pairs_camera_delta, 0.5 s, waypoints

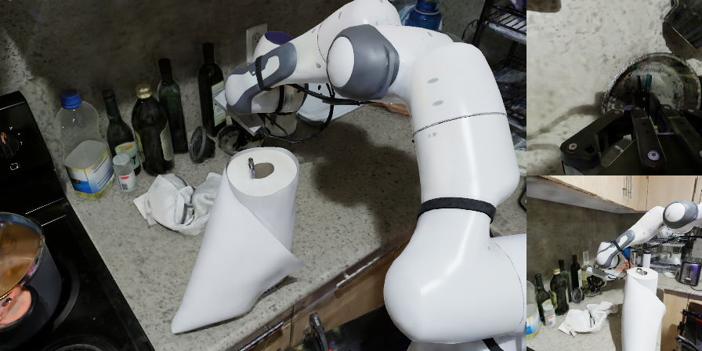R -56 -97 1291, -28 61 75, -73 -64 25, 13. Camera 846, 0 -73 -69

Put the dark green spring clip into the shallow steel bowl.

position x=-4 y=-2 z=+11 rotation rx=+2.7 ry=+0.3 rz=-1.0 grip=-13
